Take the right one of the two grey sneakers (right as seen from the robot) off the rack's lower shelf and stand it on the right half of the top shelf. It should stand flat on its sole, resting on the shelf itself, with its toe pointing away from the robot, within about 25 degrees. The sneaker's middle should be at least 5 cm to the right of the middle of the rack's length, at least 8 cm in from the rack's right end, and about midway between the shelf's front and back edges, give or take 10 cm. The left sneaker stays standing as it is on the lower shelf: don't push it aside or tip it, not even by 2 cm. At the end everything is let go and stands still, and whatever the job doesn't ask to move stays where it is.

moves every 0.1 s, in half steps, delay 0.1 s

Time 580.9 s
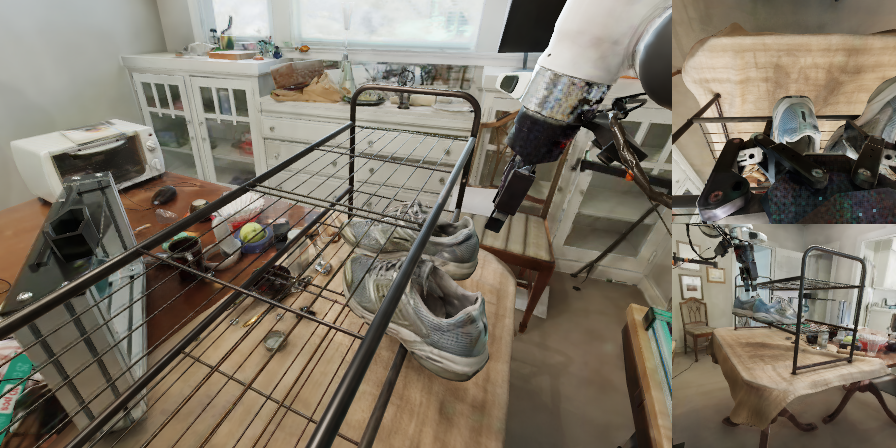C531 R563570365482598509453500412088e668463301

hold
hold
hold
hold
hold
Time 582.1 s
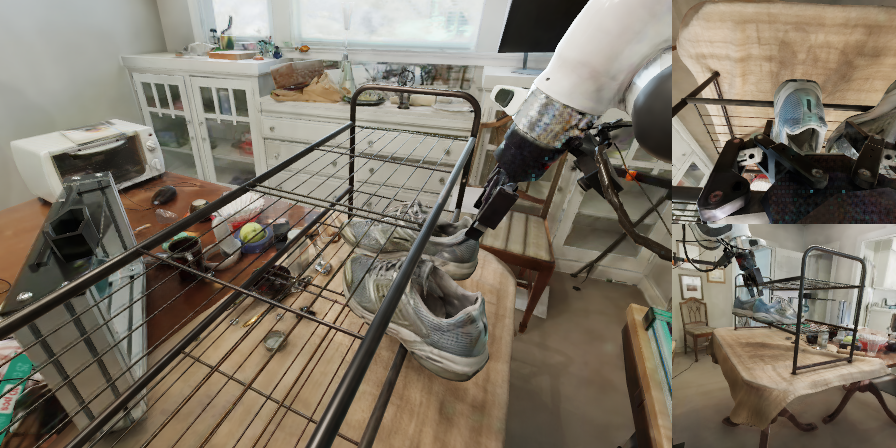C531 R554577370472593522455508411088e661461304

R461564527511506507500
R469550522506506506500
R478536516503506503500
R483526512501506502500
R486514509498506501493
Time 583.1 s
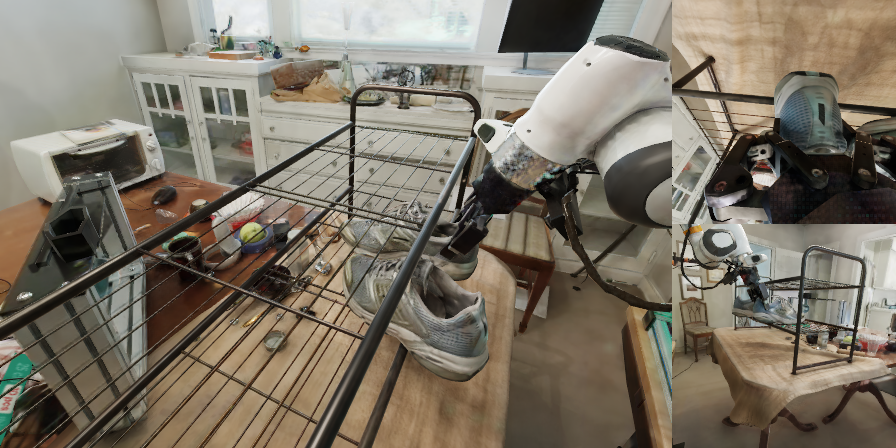C531 R550586373468590528456512411071e648460309

R491500503498506501460
R491500503498506501460
R491500503498506501490
R491500503498506501490
R491500503498506501490
R491500503498506501490
R502484499498508501490
R513466493498508501490
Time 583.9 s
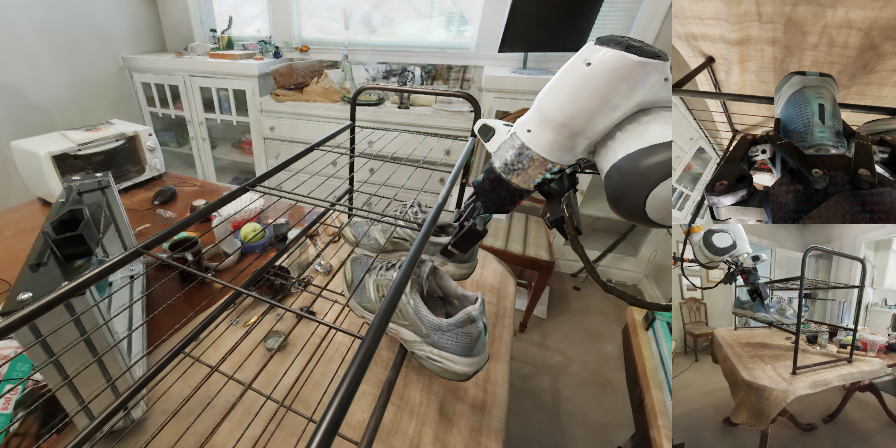C531 R550586373468590528455512412070e649460308

R545454478496508495490
R576442462495508491490
R609436448490504484490
R633432438488502479490
R638420434484500474490
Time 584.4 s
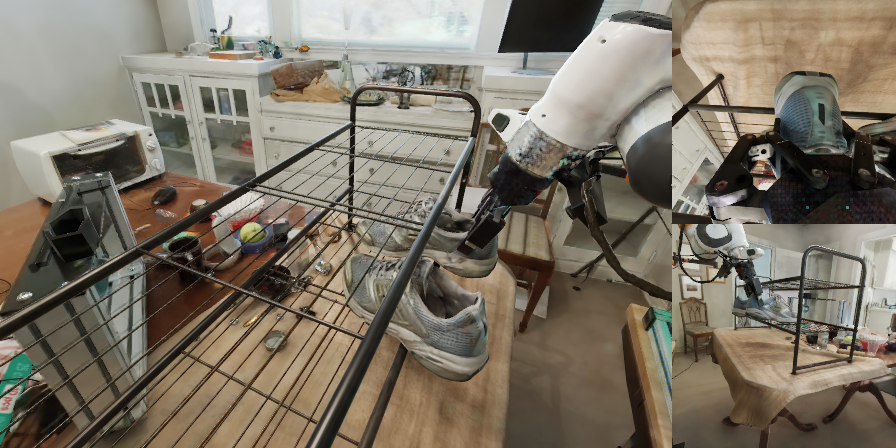C531 R561581369478594525451512414070e661463301

R635408433484498472490
R624394437482498474490
R612388439483498476490
R599378444483498481490
R589372445483496483490
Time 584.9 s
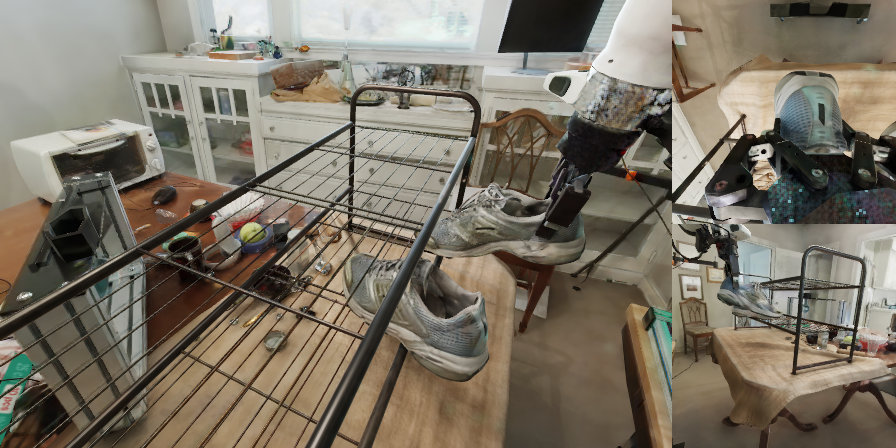C531 R584565360498598518451515414070e684472287

R577366449485496488490
R572362451487496492490
R560356455488496496490
R554352460489496500490
R523350475494494508490
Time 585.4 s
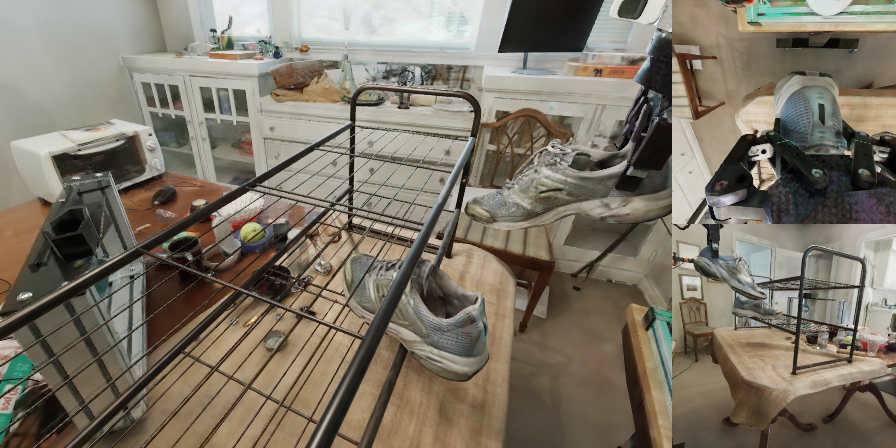C531 R599541354506599514451515414070e695480281

R496352489499492515490
R449378512501490521490
R415404530504488524490
R385442545504486524490
R364472559504486522490
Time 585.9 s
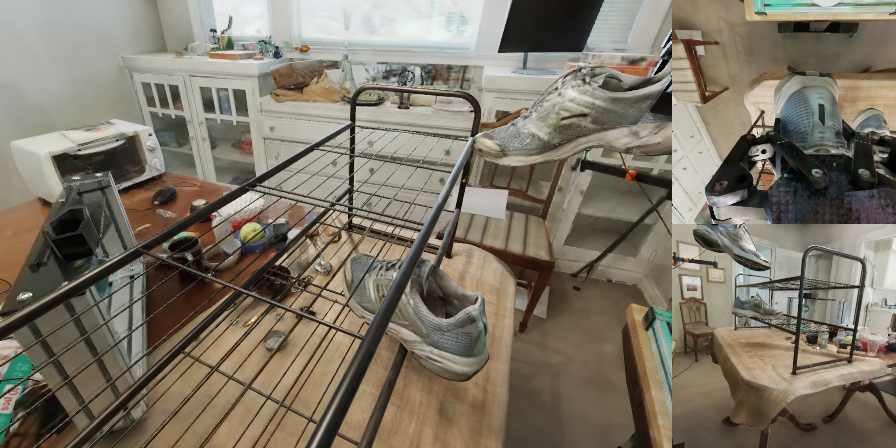C531 R592520357493597521450515415070e695481281

R355502564501486521490
R351518566500486517490
R353530565500486517490
R353534565502486516490
R355536564502488516490
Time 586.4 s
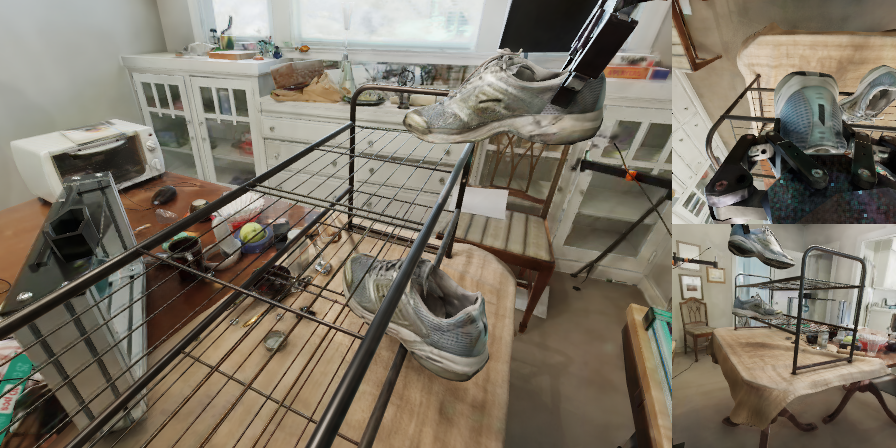C531 R569525370480594526453514413070e684471289

R358538566502488516490
R369540562501488515490
R378542558501490515490
R395540550502490512490
R407538544502490512490
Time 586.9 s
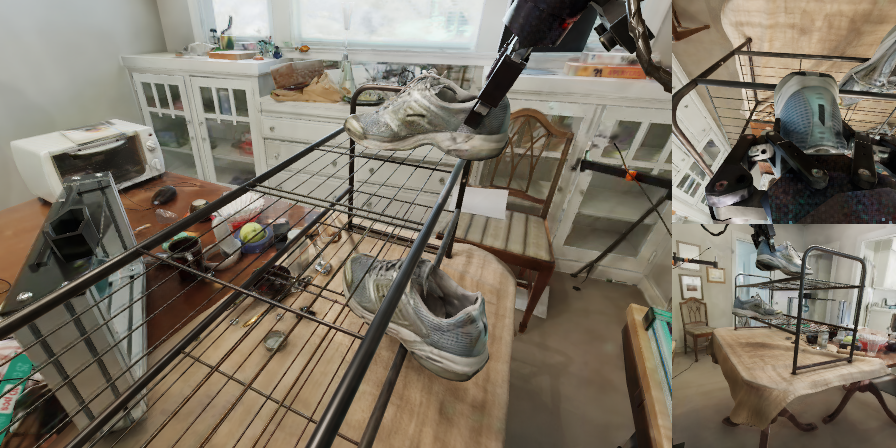C531 R548535380470591528455513412070e669464299

R427532534501492508490
R444528526500492506490
R458520519499494504490
R467514514499494504490
R476506511499494504490
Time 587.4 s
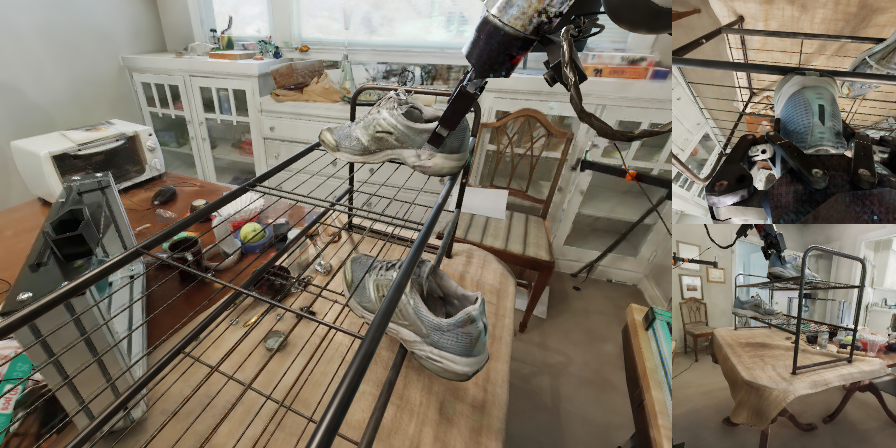C531 R540542384467590529456512411070e661461305

R479502507
R483498506
R486496503
R486494503
R486494503
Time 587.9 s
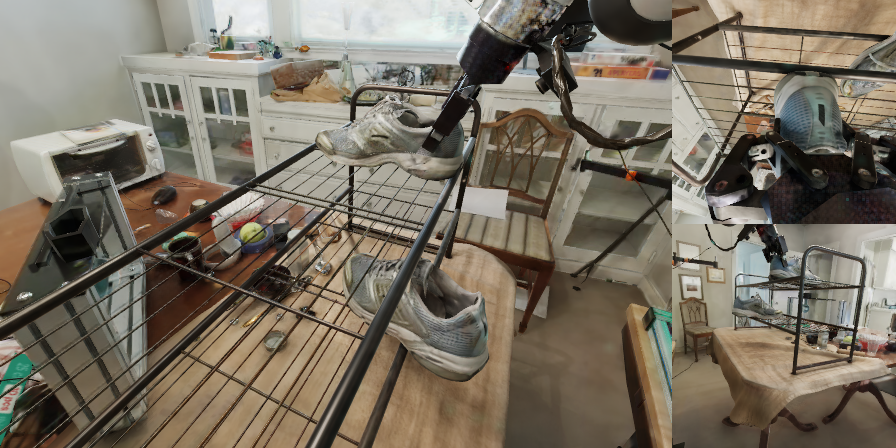C531 R539543385467590529457512411070e659461306

R489494504
R489494504
R488494502
R490496501
R492496501
R494498500
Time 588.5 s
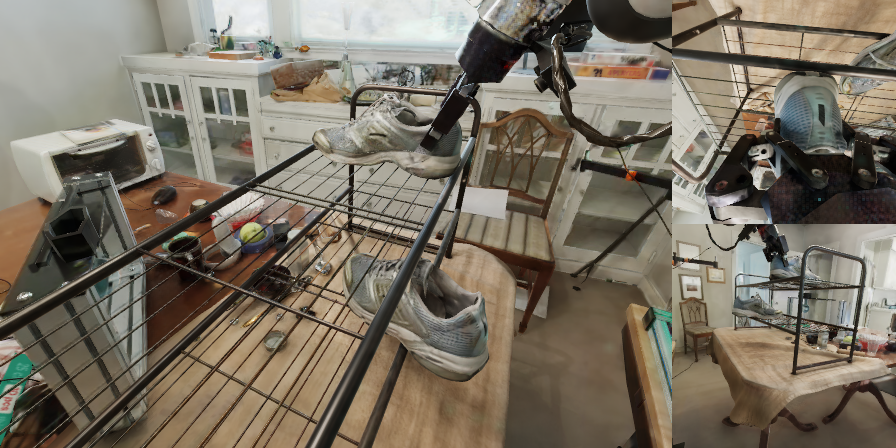C531 R538543385465589528458512410070e659461307

hold
hold
hold
hold
hold
R502498499500502500518
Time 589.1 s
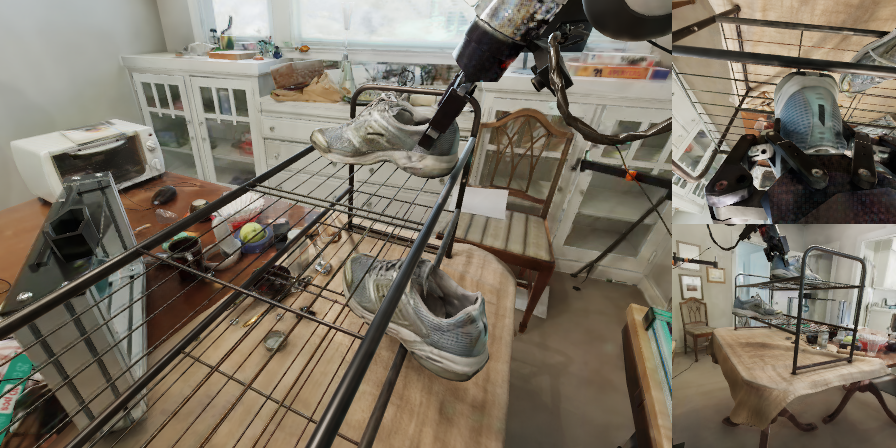C531 R537543385465589528459511410070e659461307

R504496499500502500518
R506490498500502500518
R509486495499502498512
R524468483
R537448474
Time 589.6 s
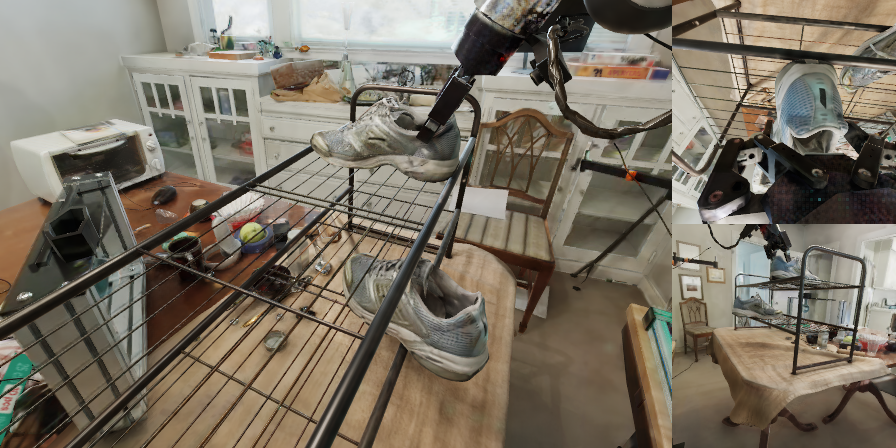C531 R536539386463589529458512410088e660461306

R550426463
R559412456
R557422456
R552438460
R540470469498500494500
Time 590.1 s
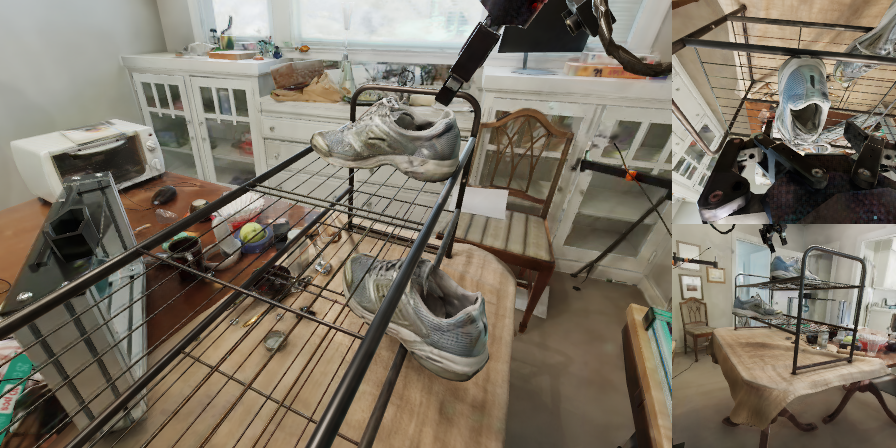C531 R541523382463588529458511410088e667462302

R531496478497500492500
R522512484497500492500
R519518487497500492500
R517518488497500492500
R517518488497500492500
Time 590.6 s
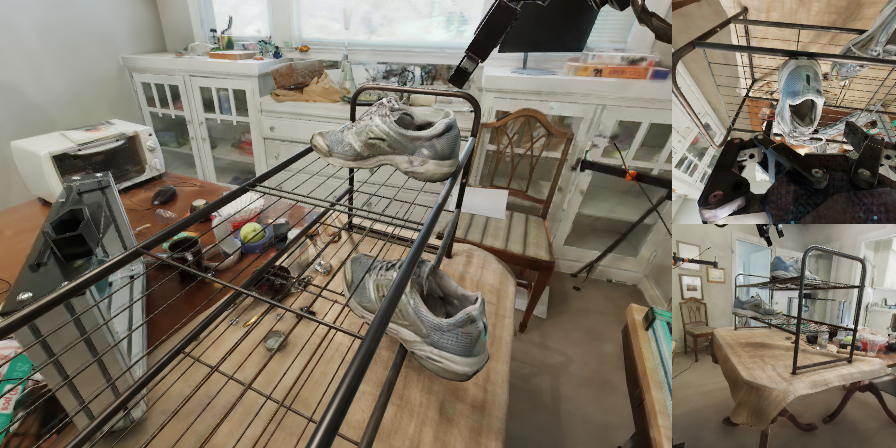C531 R543520380463588529458512410088e670463300

R516516490498500494500
R513512493
R509508497
R508504499
R506500500
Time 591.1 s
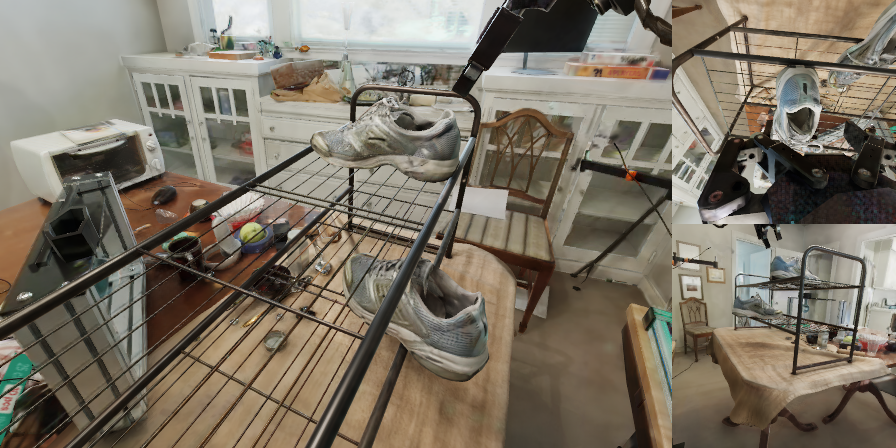C531 R544523379465590527459512410088e670463300

R505498502
R503498503
hold
hold
hold
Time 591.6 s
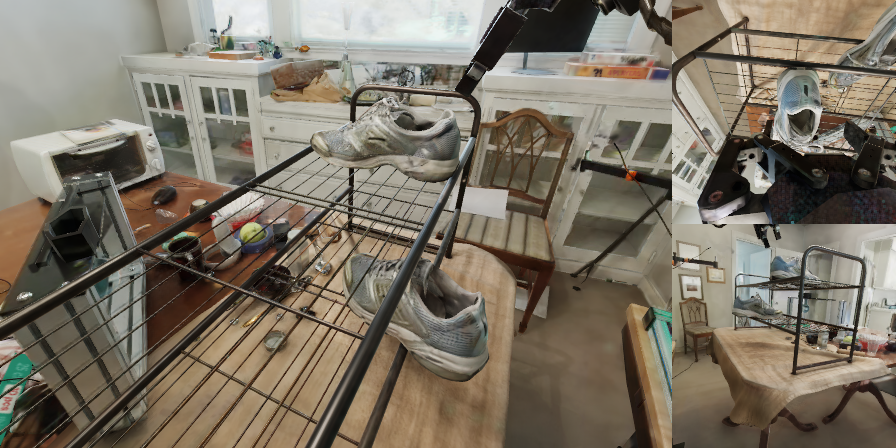C531 R545522379465590528458512410088e671464299

hold
hold
hold
hold
hold
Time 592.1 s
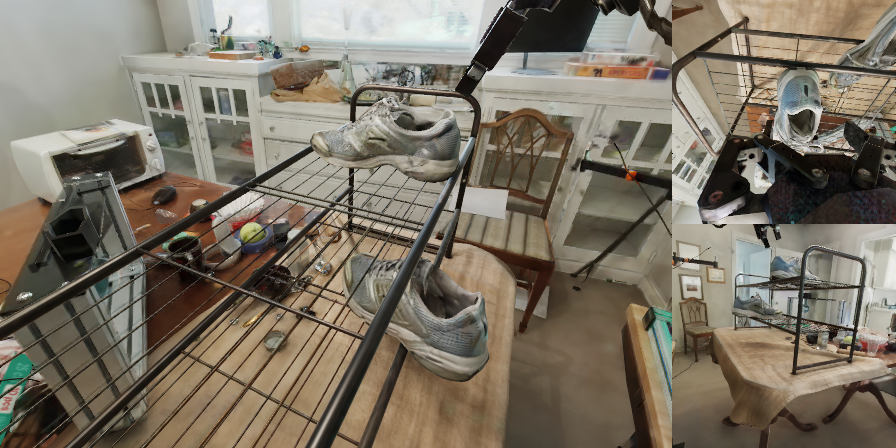C531 R545522379465590528458512410088e671464299

hold
hold
hold
hold
hold
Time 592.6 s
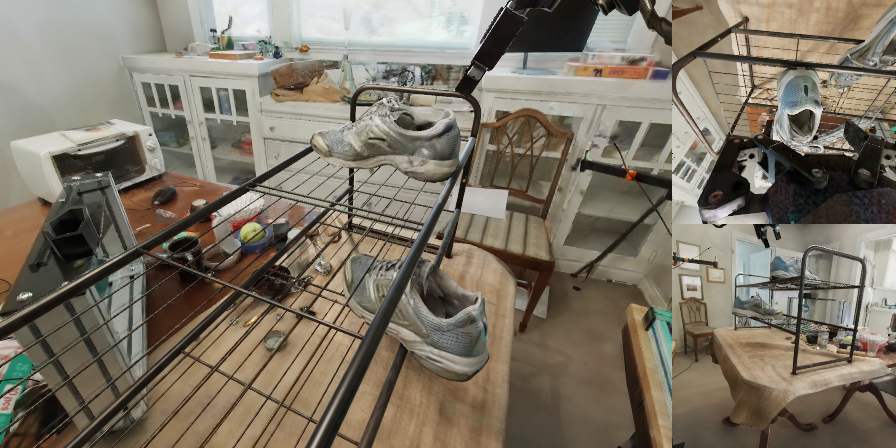C531 R545522379465590528458512410088e671464299

done
